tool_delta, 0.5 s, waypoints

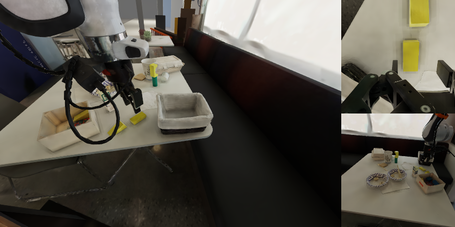R -130 257 299, 5 100 3, -72 1 69, 60. Camera 329, 2 69 72, 100 -3 0

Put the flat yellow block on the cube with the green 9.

R496497556498507497499
